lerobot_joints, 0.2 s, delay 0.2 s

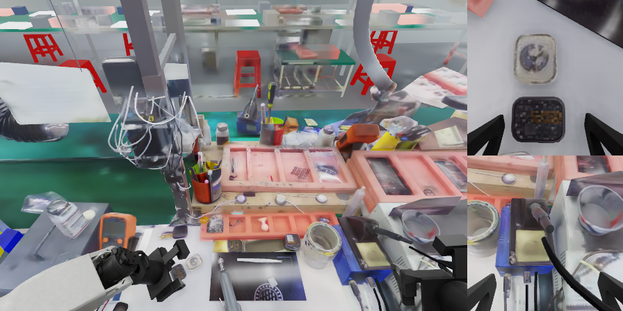R joints 40 -36 -15 150 -53 -54 -36, 359 -318 221, 79 -8 -61, 0 -99 14, 89. L joints 16 69 -52 -116 39 39 16, 418 227 14, 26 -42 -87, -85 -53 0, 72. Torso joints -336. Base. Camera 158 60 709, 74 1 -67, 1 -100 0
{"right_j1.pos": 39.7, "right_j2.pos": -35.5, "right_j3.pos": -14.8, "right_j4.pos": 149.8, "right_j5.pos": -53.1, "right_j6.pos": -53.7, "right_j7.pos": -36.2, "right_grip.pos": 99, "left_j1.pos": 15.9, "left_j2.pos": 69.5, "left_j3.pos": -52.4, "left_j4.pos": -116.2, "left_j5.pos": 38.9, "left_j6.pos": 38.9, "left_j7.pos": 16.3, "left_grip.pos": 80, "t1.pos": -335.8, "forward.pos": 0.0, "left.pos": 0.0, "turn_left.pos": 0.0}

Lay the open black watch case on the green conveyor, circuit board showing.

{"right_j1.pos": 39.7, "right_j2.pos": -35.5, "right_j3.pos": -14.8, "right_j4.pos": 149.8, "right_j5.pos": -53.1, "right_j6.pos": -53.7, "right_j7.pos": -36.2, "right_grip.pos": 99, "left_j1.pos": 17.6, "left_j2.pos": 69.8, "left_j3.pos": -54.2, "left_j4.pos": -115.9, "left_j5.pos": 39.7, "left_j6.pos": 38.5, "left_j7.pos": 16.1, "left_grip.pos": 77, "t1.pos": -335.8, "forward.pos": 0.0, "left.pos": 0.0, "turn_left.pos": 0.1}
